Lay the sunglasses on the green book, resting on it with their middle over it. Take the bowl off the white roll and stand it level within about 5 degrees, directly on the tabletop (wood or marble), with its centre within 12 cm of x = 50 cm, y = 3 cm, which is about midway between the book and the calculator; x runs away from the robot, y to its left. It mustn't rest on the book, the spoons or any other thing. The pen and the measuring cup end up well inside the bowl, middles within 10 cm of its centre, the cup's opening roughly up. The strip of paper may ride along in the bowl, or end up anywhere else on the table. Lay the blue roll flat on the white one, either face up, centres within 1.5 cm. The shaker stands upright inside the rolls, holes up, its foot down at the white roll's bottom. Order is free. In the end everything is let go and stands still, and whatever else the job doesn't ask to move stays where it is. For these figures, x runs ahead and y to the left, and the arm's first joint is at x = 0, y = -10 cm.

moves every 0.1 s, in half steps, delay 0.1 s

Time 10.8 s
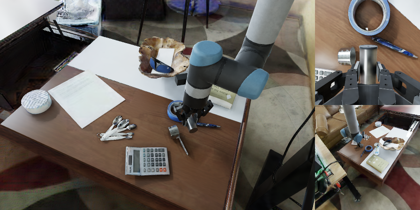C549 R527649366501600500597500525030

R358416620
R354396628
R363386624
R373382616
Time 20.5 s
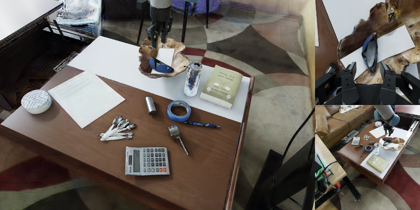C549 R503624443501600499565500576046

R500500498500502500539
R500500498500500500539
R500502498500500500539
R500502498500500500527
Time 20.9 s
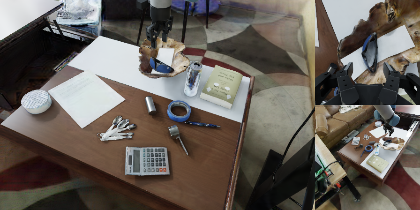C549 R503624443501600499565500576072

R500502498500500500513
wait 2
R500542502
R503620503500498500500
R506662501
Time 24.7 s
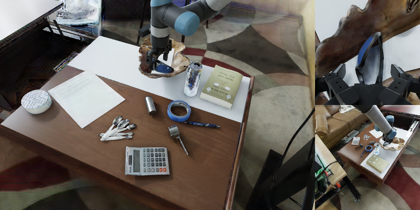C549 R504653443500600500564500577085

hold
hold
hold
hold
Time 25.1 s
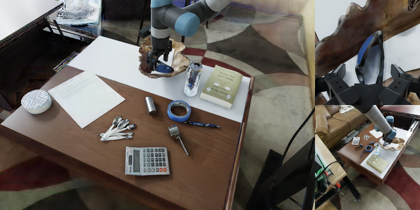C549 R504654443501600499564500577085

hold
hold
hold
hold
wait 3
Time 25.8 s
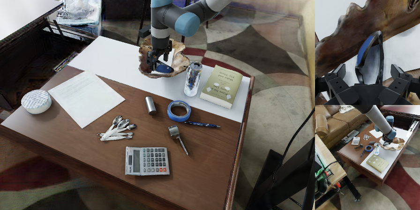C549 R504653443500600499564500577085

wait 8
R498500500500500500460
R500500500500500500460
R500500500500500500460
R500498500
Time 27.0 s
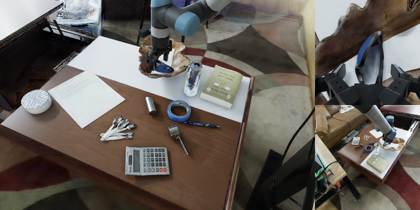C549 R504653443500600499564500577073

R500498500500500500460
R500498500500500500460
R500500498500500500460
R500500498500500500460
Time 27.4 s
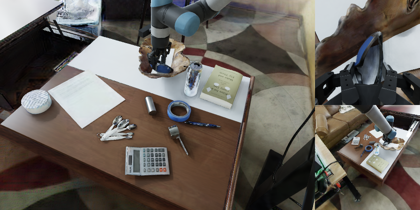C549 R504653443500600500564500577050

R500488498500500500460
R500476500
R500464500
R498458500
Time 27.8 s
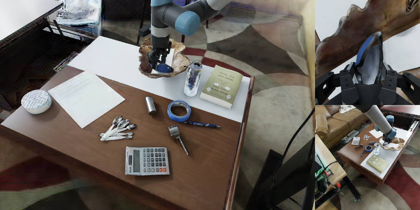C549 R504651443500600499564500577050

R498454500
R498456500
R500454500
R500454500
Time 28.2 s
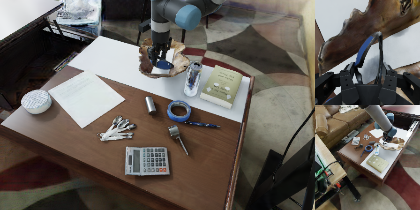C549 R504646443500600500564500577050

R500452500
R500452500
R500450500
R500452500
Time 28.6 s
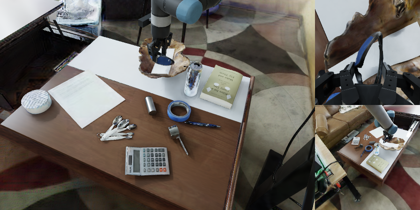C549 R504640443500600500564500577050

R500464498
R500476498
R500488498
R500494498
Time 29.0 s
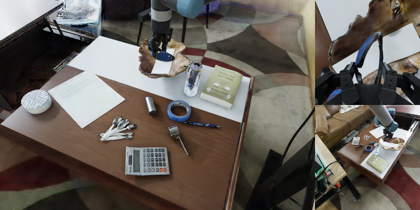C549 R504636443500600500564500577050

hold
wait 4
R506502501
R524504504500492500490
R554506508500484500490
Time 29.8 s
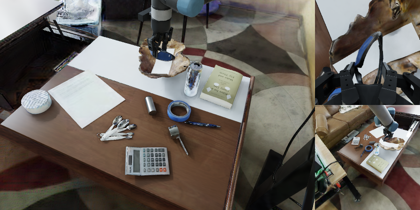C549 R505636443501600499564500577050

R591506509500474500490
R626504510502464500490
R660500504502454500490
R687496494501446502490
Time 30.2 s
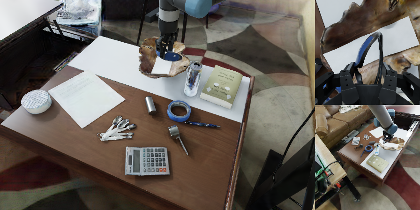C549 R516637444501600499555500584050

R707488483500440502490
R719478468500436502490
R721470453500434500490
R716460440500434500490
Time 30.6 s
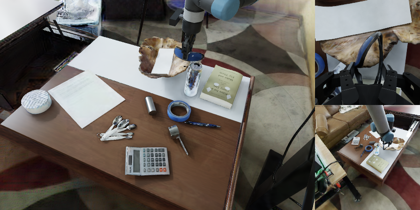C549 R541635441500600499532501595050

R702454430502438500490
R684450426502442500490
R659450427502450500490
R628454436502458500490
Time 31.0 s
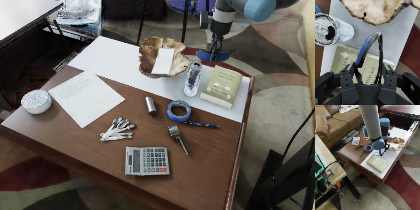C549 R565630433500600500507500600050

R593464450500470500490
R560476468500480500490
R536486482500488500490
R518492492500494500490
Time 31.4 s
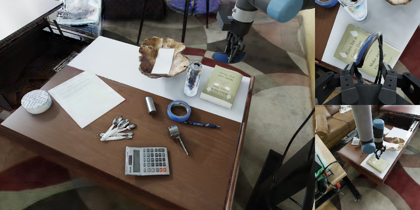C549 R575626427501600499495501600050

R509496498
R504498501
hold
hold
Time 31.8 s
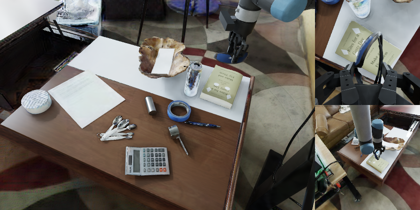C549 R576626426501600499494501600050

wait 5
R497536503
R496618507
R497700503
R501724496
R502684492
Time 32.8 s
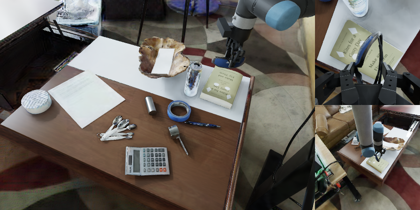C549 R576640428500600500494500600050

R503626488
R502572490
R502538492
R502520492
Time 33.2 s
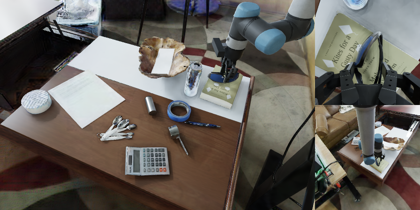C549 R576654427500600500494500600050

R501510494
R501502496
hold
R499494498
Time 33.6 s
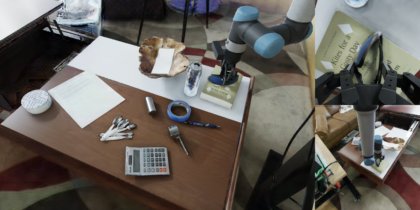C549 R576656427500600500494500600050

R499494498
R498494500
R500494502
R500496502
R499496504
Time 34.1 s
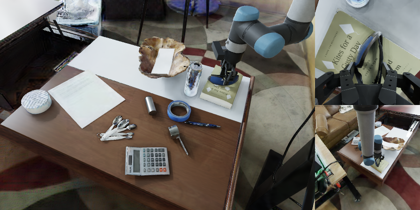C549 R576656426501600499494501600050

hold
hold
hold
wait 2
R500502500500500500525
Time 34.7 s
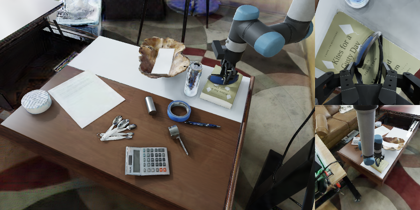C549 R576655426501600500494501600050

R500502500500500500525
R500502500500500500525
R500500500500500500525
R500488498500500500522
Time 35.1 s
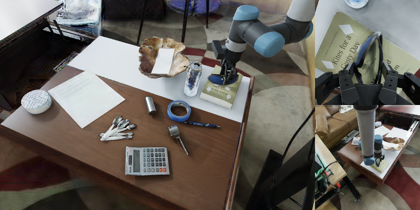C549 R576655427501600500494500600068

R500478498500500500507
R500466498
R500456498
R500462500
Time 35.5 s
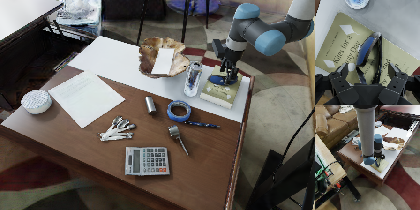C549 R576653426501600500494500600075

R500460500
R500458500
R500456500
R500452498
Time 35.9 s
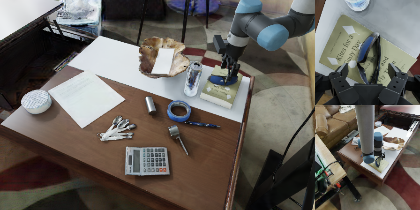C549 R576648427500600500494500600075

R500460498
R500470498
R500482498
R500490500
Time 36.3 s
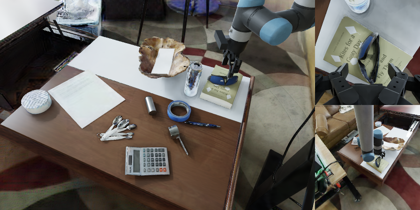C549 R576644426500600500494500600075

R500494500
hold
hold
hold
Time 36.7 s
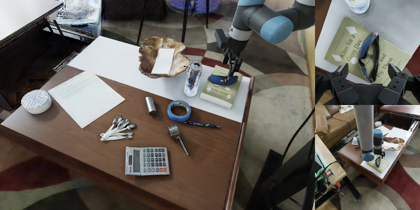C549 R576643426501600500494500600075

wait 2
R449464472501498511500
R347382397504490534500
R350384400502490532500
R282312320502480550500
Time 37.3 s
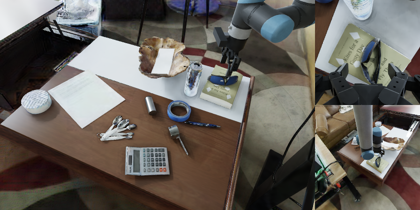C549 R567636421494600500492499600075

R330348349500484539500
R374384381498488531500
R389390378497488528500
R425424413497490520500
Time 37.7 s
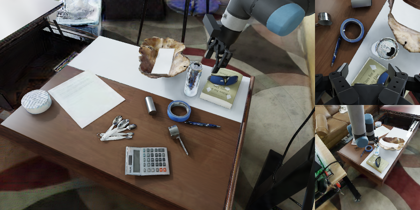C549 R548619404478598499486498599075

R448446437498494514500
R469468461500496508500
R484482481
R492492492
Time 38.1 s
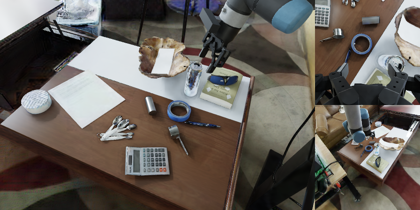C549 R542613397473596498483497599075

R495496497
hold
hold
hold
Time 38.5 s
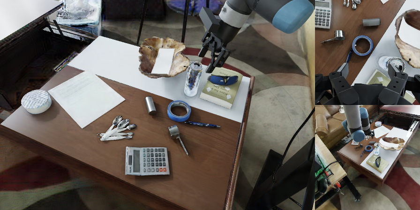C549 R541612396473596498483497599075

R488518491499498504500
R456562462498494510500
R420624417493490519500
R395684362491484529500
R412662376492486525500
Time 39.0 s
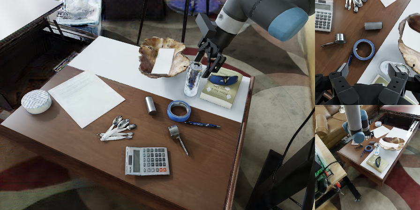C549 R535621391468595496481497598075

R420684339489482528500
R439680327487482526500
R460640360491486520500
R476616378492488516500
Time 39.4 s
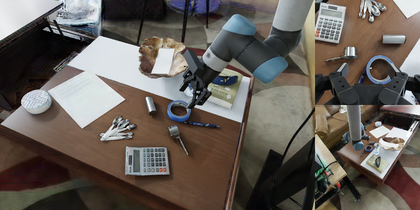C549 R524642372457590490474499597075

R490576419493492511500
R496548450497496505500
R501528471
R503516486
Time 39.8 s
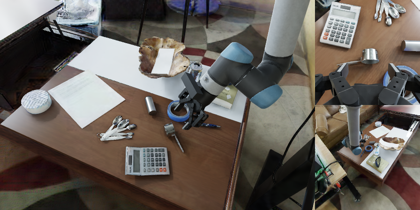C549 R523650363454588486471500596075

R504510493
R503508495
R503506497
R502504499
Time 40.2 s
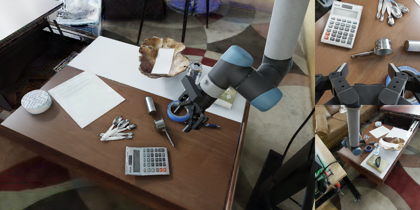C549 R523651362454588486471500596075

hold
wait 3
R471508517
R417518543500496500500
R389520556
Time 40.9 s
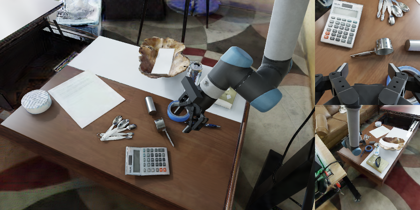C549 R521652363454588486471500596075

R401518549
R428510533
R458506518
R480502507
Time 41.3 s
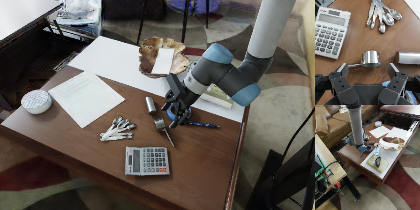C549 R510654369454588486470500595075

R491502502
R496502499
hold
hold
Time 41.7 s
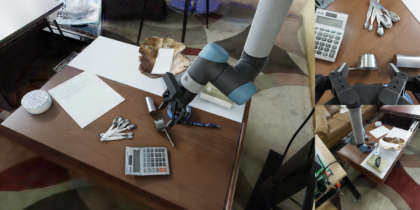C549 R509654369454588485469500595075

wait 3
R488522497
R466566489
R455588484
R458578485
R471556491
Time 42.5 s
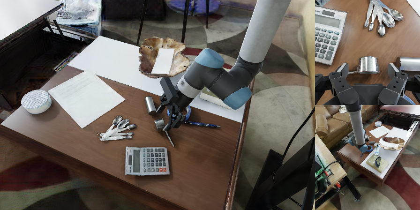C549 R505661368454588485469500595075

R483532494
R492516498
R496508499
hold
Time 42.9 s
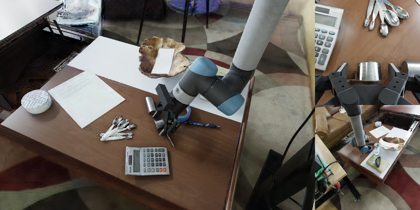C549 R503665367454588485469500595075

hold
hold
hold
hold
R500498500500498500460
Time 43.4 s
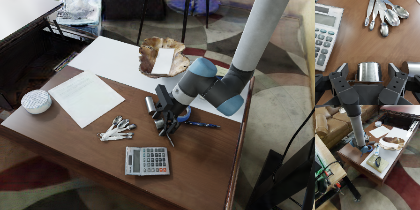C549 R503665367454588485469500595075

R500498500500498500460
R500498500500498500460
hold
R500496502500500500460
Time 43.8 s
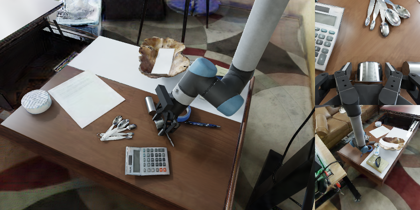C549 R503666367455588485469500595049

R498496501500500502460
R497496503500500502460
R497496503500500502460
R497484503500500500460
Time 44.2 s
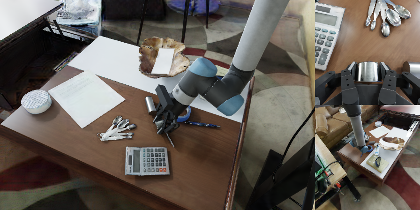C549 R503665367454588485468500595045

R499474504
R500462502
R500458500
R500464500
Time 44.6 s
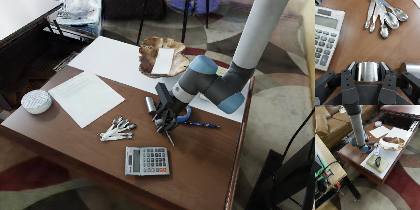C549 R503662367454588484468500595045

R500474500
R500484500
R500492500
hold
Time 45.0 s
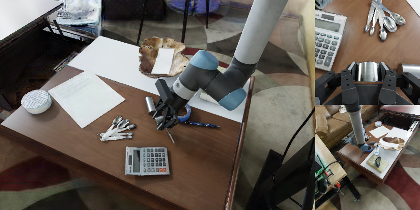C549 R503659367454588484468500595045

hold
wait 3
R497496512504498499490
R492478546517494492490
R486448594534486482490
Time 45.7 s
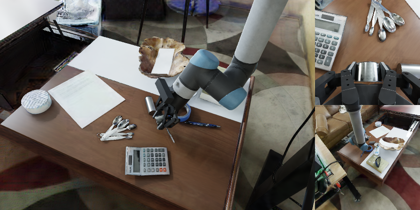C549 R503658368455588486468499595045

R485408645551478470490
R490364685565470457490
R500324711574462447490
R504352668557468455490
